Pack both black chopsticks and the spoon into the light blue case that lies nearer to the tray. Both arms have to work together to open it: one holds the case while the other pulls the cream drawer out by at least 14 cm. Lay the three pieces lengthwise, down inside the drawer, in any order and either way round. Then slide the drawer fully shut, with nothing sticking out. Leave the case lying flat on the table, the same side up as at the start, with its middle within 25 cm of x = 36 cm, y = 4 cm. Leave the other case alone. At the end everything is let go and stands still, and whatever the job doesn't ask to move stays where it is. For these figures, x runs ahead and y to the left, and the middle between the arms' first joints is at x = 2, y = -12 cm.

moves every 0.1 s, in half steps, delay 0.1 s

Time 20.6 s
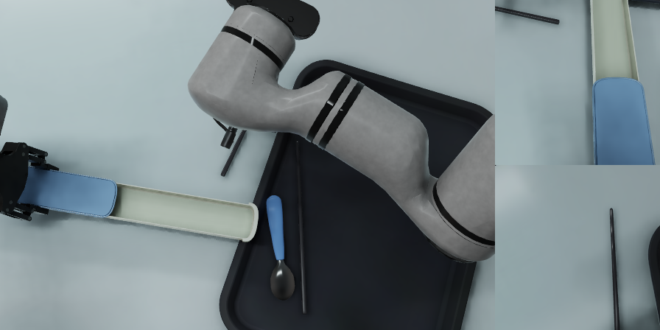C576 R500691315500598519591508459015e545612271 L436693291541591494484500401050e407601247

hold
hold
hold
R500524502
R502544502
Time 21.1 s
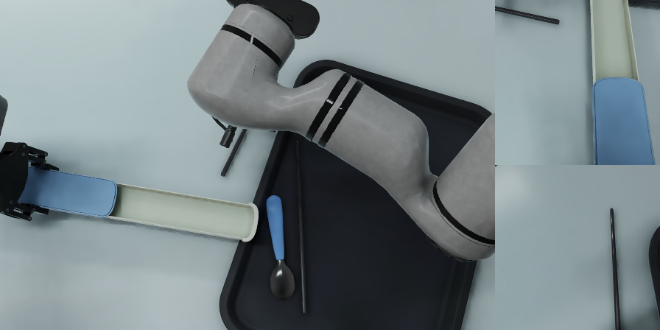C576 R500692316499598520591509459015e544612271 L436693291541591494484500401050e407601247

R501550494
R499540496
R499528496
R499522496
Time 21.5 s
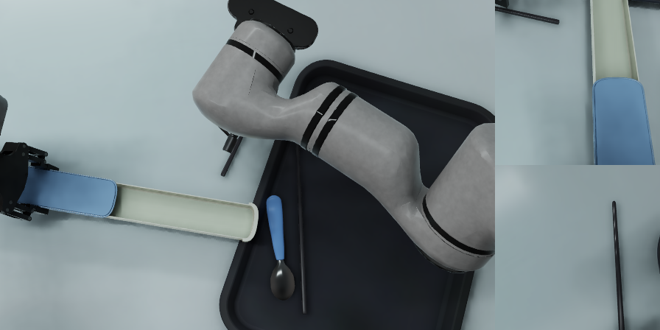C576 R501700316499598520591509459015e543614269 L436693291541591494484500401050e407601247

R499522496e502502500
R499520496e504500501
R496514497
R498514500
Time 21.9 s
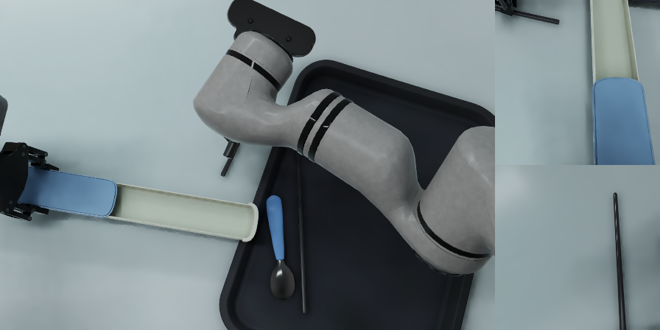C576 R501704316500598520591509459015e542614269 L436693291541591494484500401050e407601247

R497514495
R497512493e504502501
R497508493e506502503
R498504498500500502486
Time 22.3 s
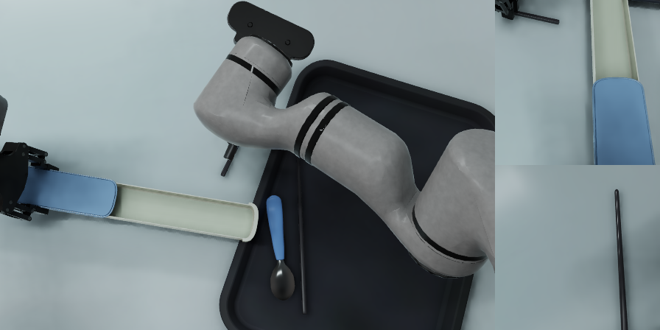C576 R501706316500598520591508459014e541614268 L436693291541591494484500401050e407601247

R498504498500500502487
R500504498500500500494
hold
hold
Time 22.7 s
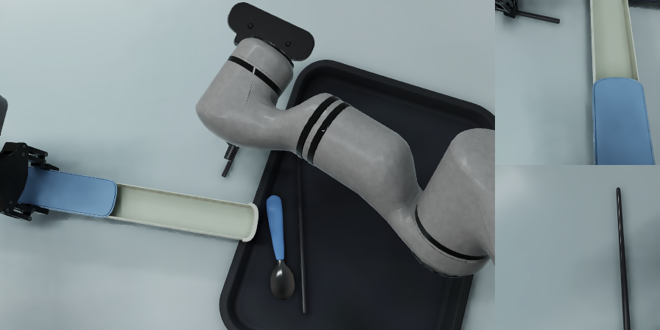C576 R500706316499598520591509460005e542614269 L436693291541591494484500401050e407601247

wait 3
R500476498
R500450498
R501444506500484500496
R503454507500470498496
R504460503500466498496
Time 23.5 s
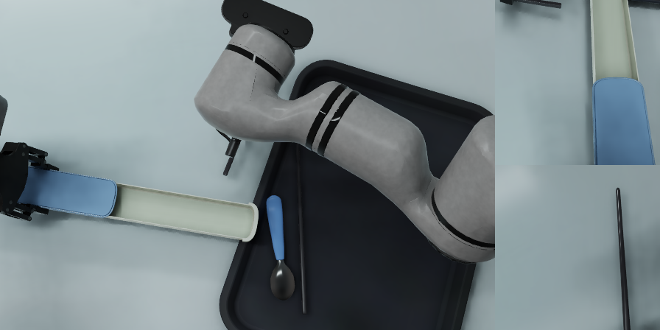C576 R500698315498598519594508468005e545612271 L436693291541591494484500401050e407601247

R502462500500464498496
R503466496498464498496
R504468491498464498496
R505472483500464498496
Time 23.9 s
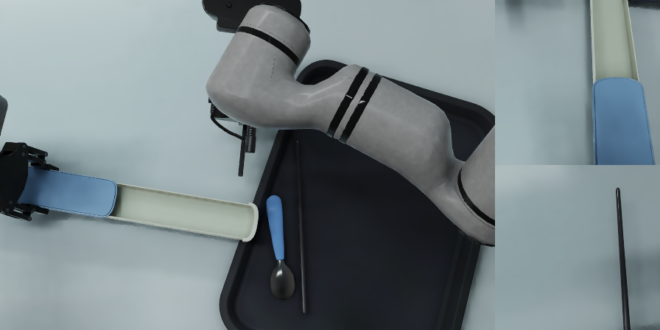C576 R500691314495598518600506495005e550610274 L436693291541591494484500401050e407601247

R506476479500464498496
R509484475498464498496e528488511
R507486473501464496496e528490511
R507486473500464498496
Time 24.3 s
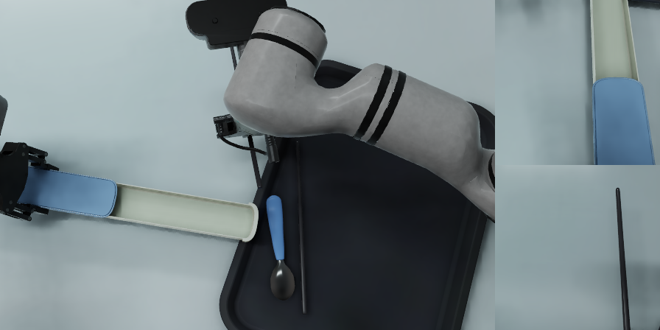C576 R501688309493599515597504522005e555609276 L436693291541591494484500401050e407601247

R505488470498462498496
R509490471499464496496
R505488470500464498496
R507488471500464498496
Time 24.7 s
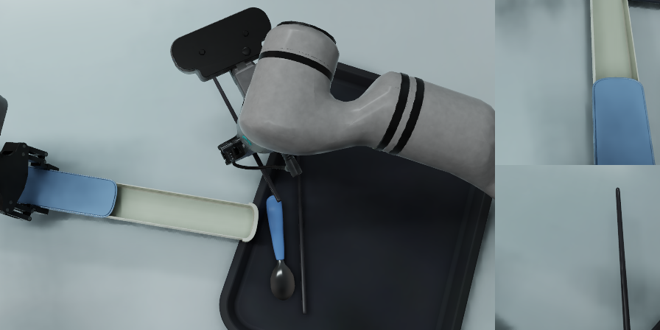C576 R502686302491599513588502548005e559608277 L436693291541591494484500401050e407601247

R507488471500464498496
R507488471498462498496
R507490471499462496496
R507490471501464496496
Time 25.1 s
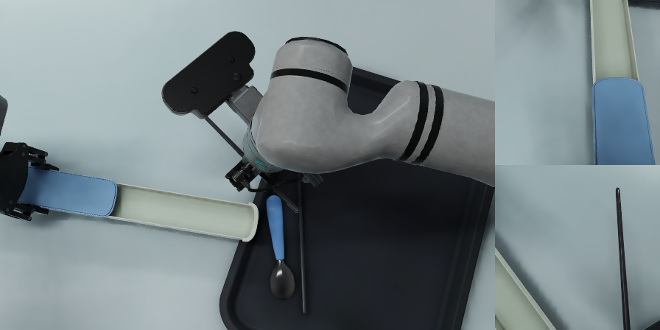C576 R503684295489599509571501571005e562608277 L436693291541591494484500401050e407601247

R506492469500464498496
R508496469500464498496
R508498469499462496496
R506500469499464496496
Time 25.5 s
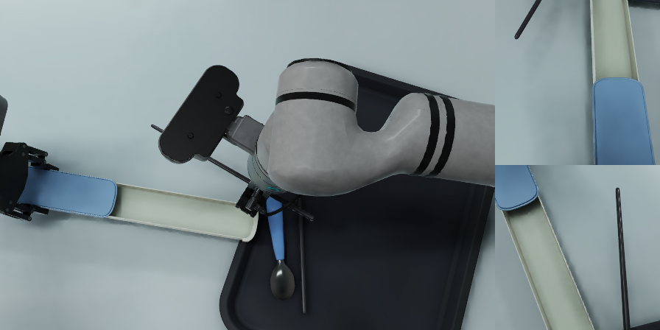C576 R504683288490599506549500587005e564607277 L436693291541591494484500401050e407601247

R505500474500470498496
R504502480500478500496
R504502487500484500496
R502502488500486498496
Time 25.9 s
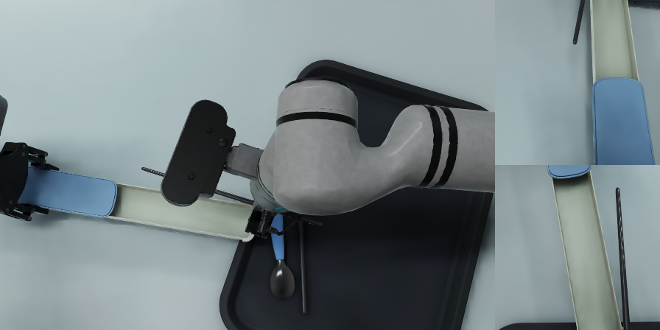C576 R505683283490599504530499595005e565607277 L436693291541591494484500401050e407601247

R502502488500488498496e498510498
R500502486500486500496e501512496
R501504484500486500496
R502504488500490500496
